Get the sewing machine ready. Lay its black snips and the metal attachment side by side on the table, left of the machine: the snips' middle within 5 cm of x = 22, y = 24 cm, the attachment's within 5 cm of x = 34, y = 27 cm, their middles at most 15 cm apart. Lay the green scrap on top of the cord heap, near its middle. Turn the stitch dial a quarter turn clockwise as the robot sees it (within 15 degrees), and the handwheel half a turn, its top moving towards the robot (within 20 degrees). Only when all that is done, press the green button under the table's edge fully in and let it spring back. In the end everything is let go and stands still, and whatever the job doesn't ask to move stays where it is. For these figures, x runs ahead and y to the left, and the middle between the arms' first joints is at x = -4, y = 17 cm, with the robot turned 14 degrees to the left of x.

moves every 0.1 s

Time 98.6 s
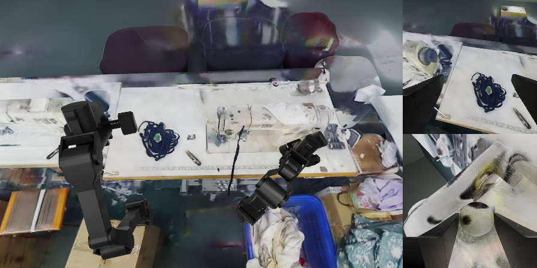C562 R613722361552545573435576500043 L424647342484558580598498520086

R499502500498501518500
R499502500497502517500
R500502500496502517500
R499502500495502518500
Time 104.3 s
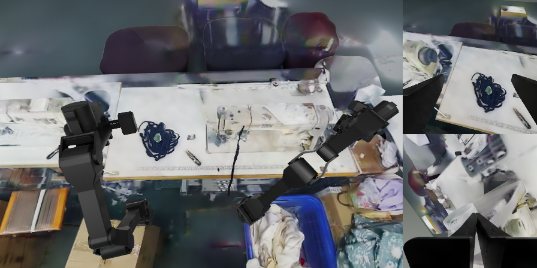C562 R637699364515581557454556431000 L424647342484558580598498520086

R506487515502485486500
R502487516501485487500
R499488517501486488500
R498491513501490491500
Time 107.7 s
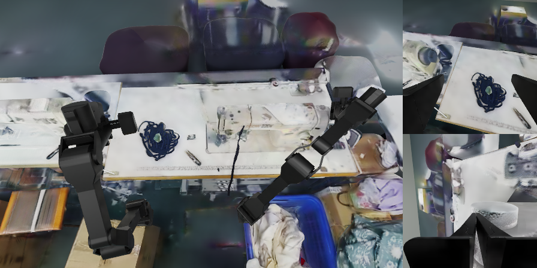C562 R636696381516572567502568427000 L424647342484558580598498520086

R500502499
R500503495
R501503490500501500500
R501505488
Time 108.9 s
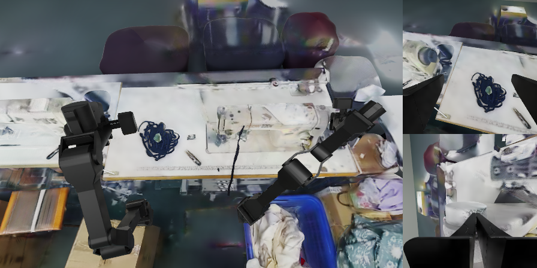C562 R636702371519572567502568426000 L424647342484558580598498520086

R500514497
R500509497
R500505498
R500502496500501499500
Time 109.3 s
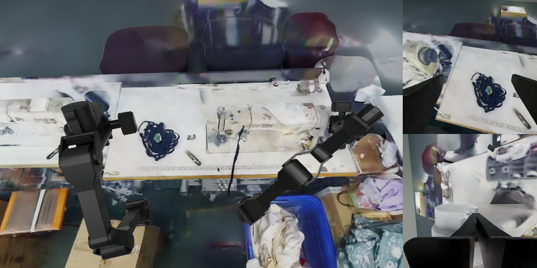C562 R636705370520572566502567426000 L424647342484558580598498520086

R500501492
R500498490
R500494491499501499500
R499487498500500500500
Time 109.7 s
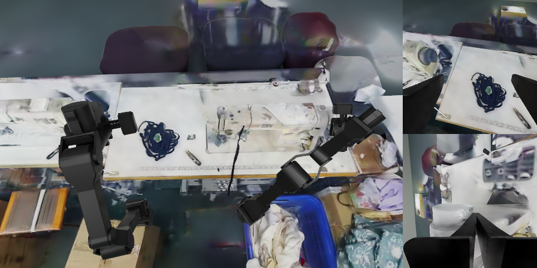C562 R637703367522573565501567425000 L424647342484558580598498520086

R498481505
R499479511
R499482514500499501500
R499485516500498502500
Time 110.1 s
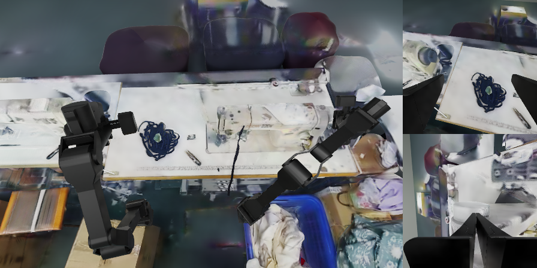C562 R636696371520572566502567426000 L424647342484558580598498520086

R499487518501498502500
R499493514
R500497508
R500499505
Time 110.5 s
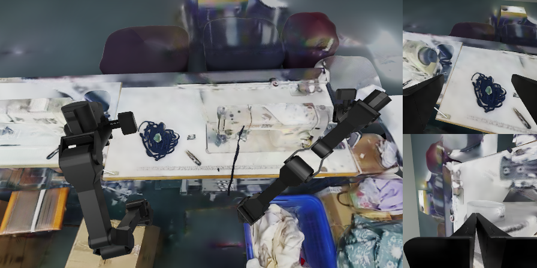C562 R636693376518572567502568426000 L424647342484558580598498520086

R500499505500499501500
R500499505
R499499505
R499499505
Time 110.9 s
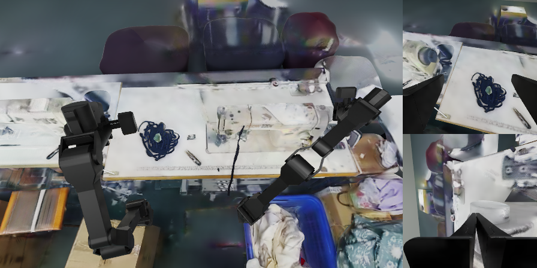C562 R636693378517572567502568426000 L424647342484558580598498520086

R500499504
R500499504
R500499504
R500496501
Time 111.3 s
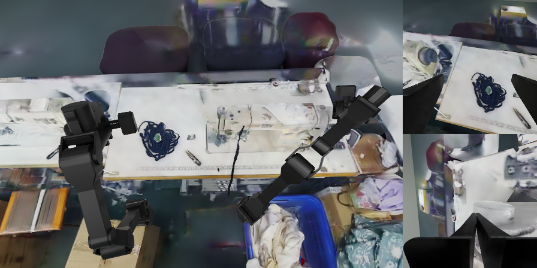C562 R636692379517572567502568426000 L424647342484558580598498520086

R500495498
R500496498
hold
hold
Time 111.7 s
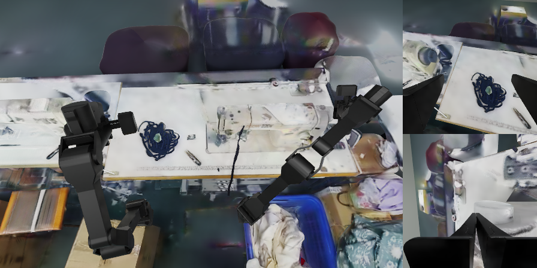C562 R636691379517573567502567426000 L424647342484558580598498520086

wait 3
R500504503500500501500
R500509506
R500511506
R501513503
R501511501
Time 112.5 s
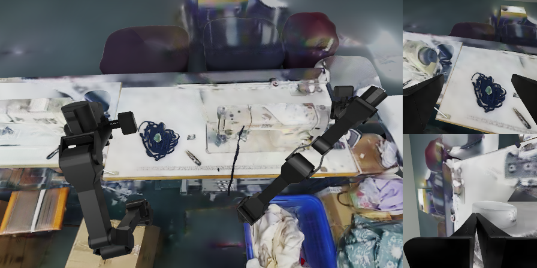C562 R636695381516573567502567426000 L424647342484558580598498520086

R501508500
R500505500
R500504499
R500504495
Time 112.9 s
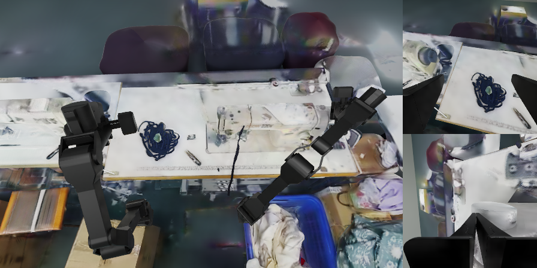C562 R636696381517572568502568427000 L424647342484558580598498520086

R500504490
R500505488499501500500
R501507488
R501508489499501499500
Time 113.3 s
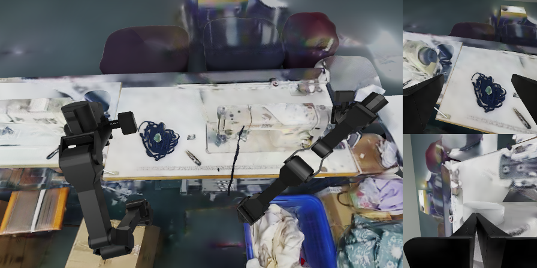C562 R636697376518572567502568427000 L424647342484558580598498520086

R501509490
R500511491
R500512492499501500500
R501512493
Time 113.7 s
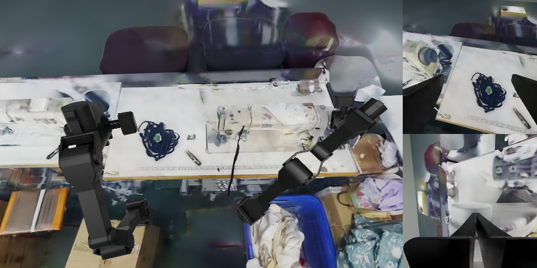C562 R636700372519572567501568427000 L424647342484558580598498520086

R501513494
R500510497
R500506498
R500503498
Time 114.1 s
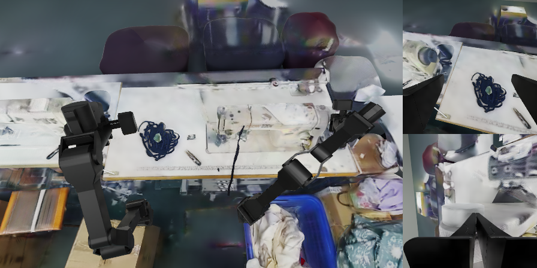C562 R636702370519572566501567426000 L424647342484558580598498520086

R500501496500500499500
R500501493
R500500494
R500495493499501499500
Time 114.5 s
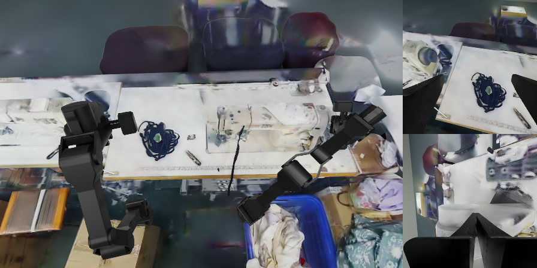C562 R636702368520572566501567426000 L424647342484558580598498520086

R500492490
R500487489499501498500
R500482490
R500487495
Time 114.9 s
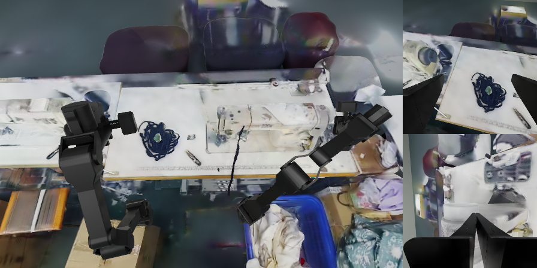C562 R636697365522573565502566425000 L424647342484558580598498520086

R500496498
hold
hold
R501502499500501500500
R504506497501503501500
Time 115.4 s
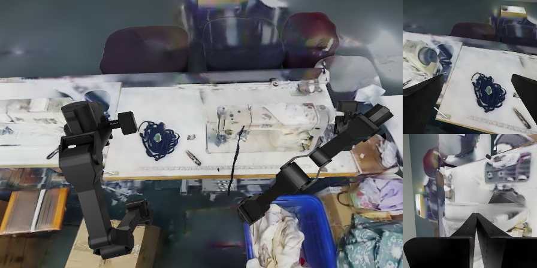C562 R636697364523573565502566425000 L424647342484558580598498520086

R508511492503506502500
R512515487504510503500
R514520483505512504500
R514524478506514504500
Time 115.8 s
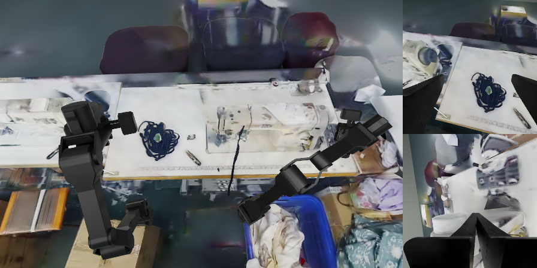C562 R641704358529570565488570430000 L424647342484558580598498520086

R514528473507516505500
R512530470508518505500
R510532467509519506500
R506532463510519505500
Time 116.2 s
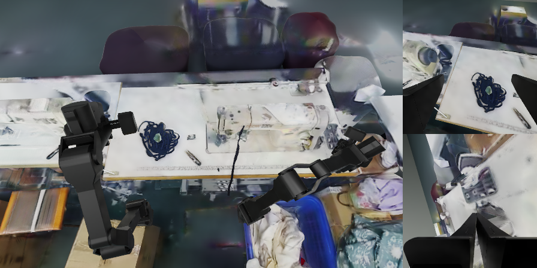C562 R645716346541565563467576444000 L424647342484558580598498520086

R502531462510519505500
R497530461511519505500
R492528461511519505500
R488526463511518504500
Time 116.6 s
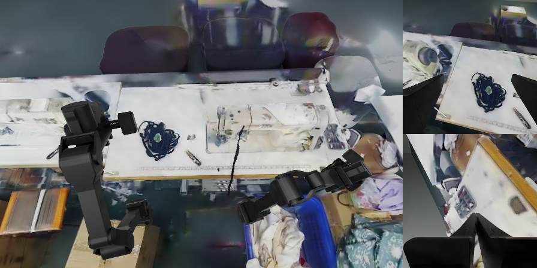C562 R643728330554560559449579467000 L424647342484558580598498520086

R485523465511517504500
R483520468510516503500
R483517472509514503500
R484513477508512502500
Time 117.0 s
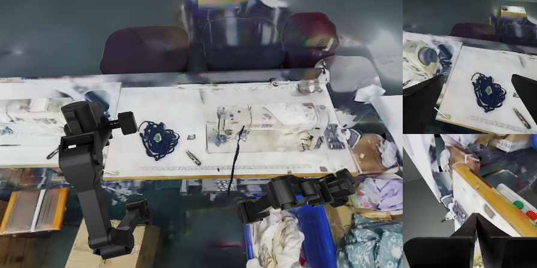C562 R636735318564555554441580489000 L424647342484558580598498520086

R485510482507509501500
R488507487505507501500
R493504492503504501500
R498501497
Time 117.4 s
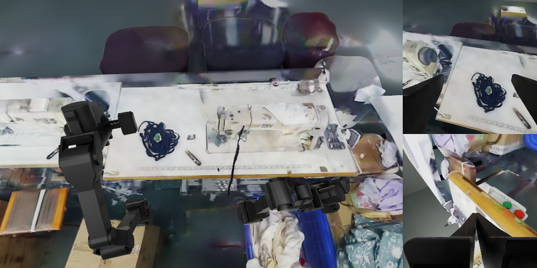C562 R632737313568553551439579499000 L424647342484558580598498520086

R500500499
hold
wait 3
R500501501
R500506502500500499500
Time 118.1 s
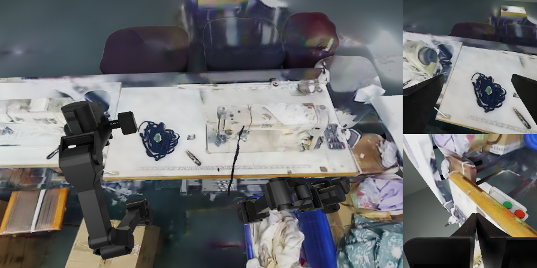C562 R632738313568552551439580500000 L424647342484558580598498520086

R500513502501499499500
R499519503501499498500
R497522504
R494525505501499498500
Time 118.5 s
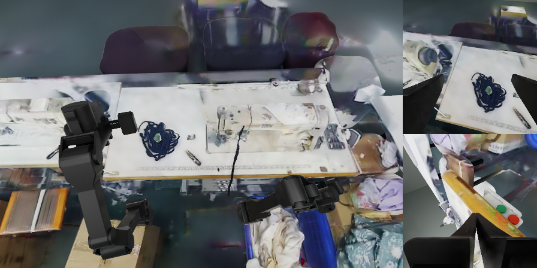C562 R631744315569550553442581499000 L424647342484558580598498520086

R492525505501498498500
R490523504501498498500
R489521503501499498500
R488518503501499499500
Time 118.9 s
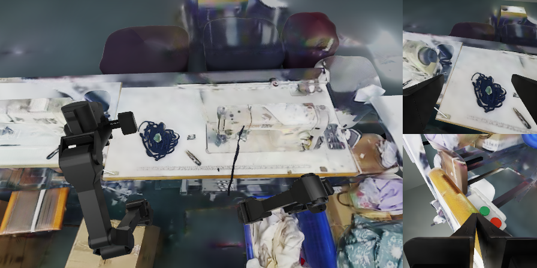C562 R628753316569547555444583499000 L424647342484558580598498520086

R489514502501499499500
R491510501
R494506500501500499500
R497503501
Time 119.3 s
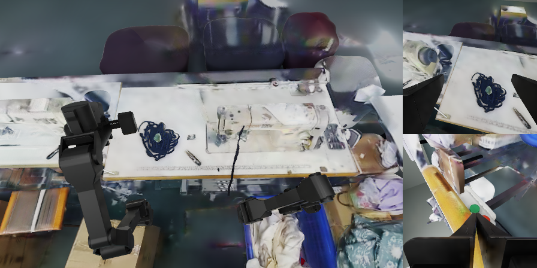C562 R624757317569545556446584500000 L424647342484558580598498520086

hold
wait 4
R501501501
R502502502
R504502502
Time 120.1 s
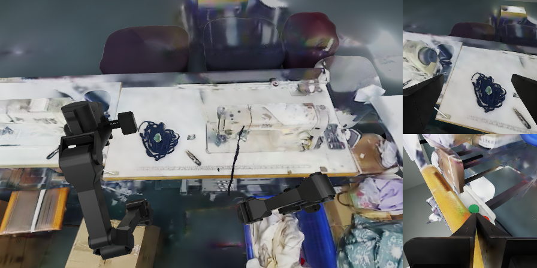C562 R625757318569545556445584500000 L424647342484558580598498520086

R504501502500499500500
R503500501
R502501502
R503501502
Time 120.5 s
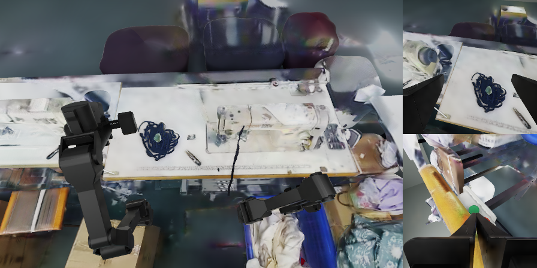C562 R625758318569545557445584500000 L424647342484558580598498520086

R504502503
R504502503
R503501501
R503501501501500501500
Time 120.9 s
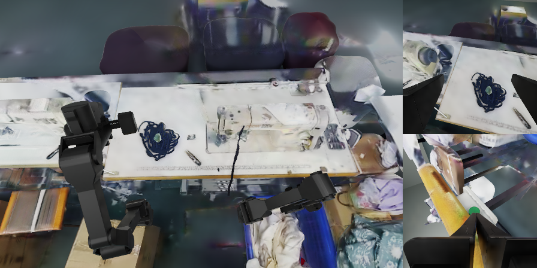C562 R627759319569545557445584499000 L424647342484558580598498520086

R504501502
R504501503
R503501502
R503501501
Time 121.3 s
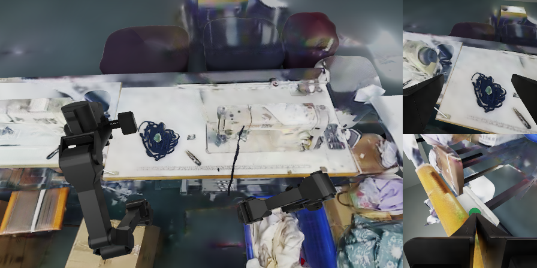C562 R628759320568545557445583500000 L424647342484558580598498520086

R503501501500499500500
R504501502
R504502502
R504501503
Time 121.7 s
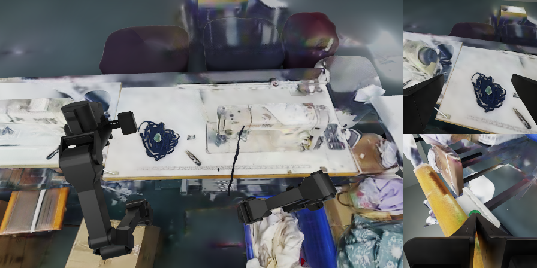C562 R629760321568546558444583500000 L424647342484558580598498520086

R503500502
R503501502
R503502502
R504502502501499500500
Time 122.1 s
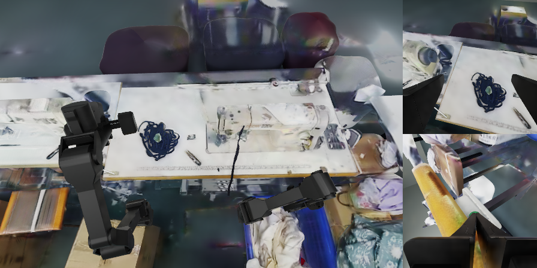C562 R630761322567546558444583499000 L424647342484558580598498520086

R504501503
R504500503
R503500504
R503501504
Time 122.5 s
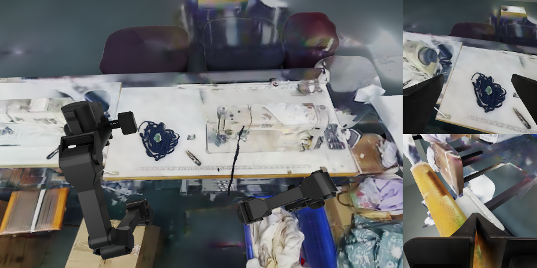C562 R631761323567545559444583500000 L424647342484558580598498520086

R503500503
R502500503501499500500
R502499504
R502499505
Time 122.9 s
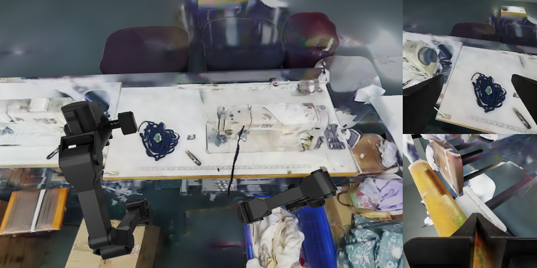C562 R632761324566545560444583500000 L424647342484558580598498520086

R501500503500499501500
R500500503
R501499504
R501499505501499500500
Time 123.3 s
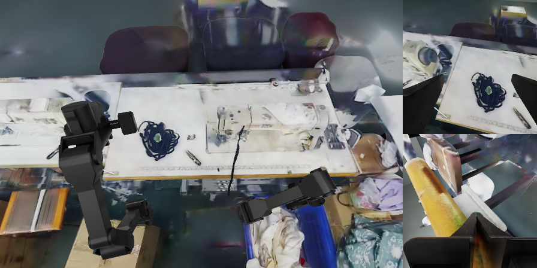C562 R632762326565546560443582499000 L424647342484558580598498520086

R501499504
R501499504
R501499504
R501499506501499500500
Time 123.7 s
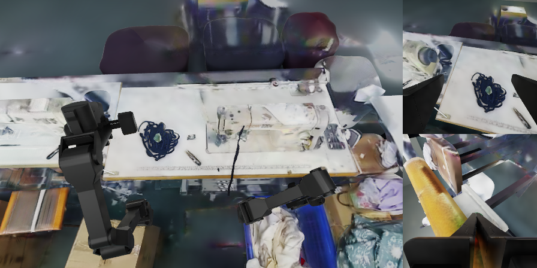C562 R632762326566546560443582500000 L424647342484558580598498520086

R501498505
R500500500500500500500
R500500500500500500500
hold
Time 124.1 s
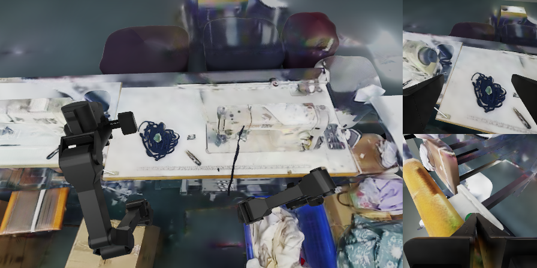C562 R631763326565548559441580500000 L424647342484558580598498520086

hold
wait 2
R500500501
R501500502
R501499503
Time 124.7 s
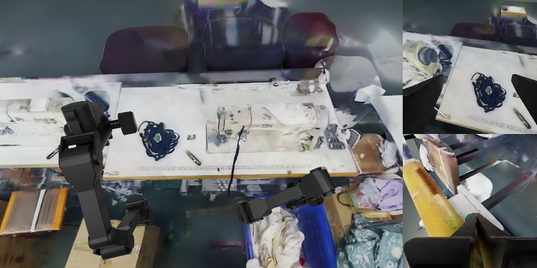C562 R631763326565548559441580500000 L424647342484558580598498520086

R500500503
R500500502
hold
hold
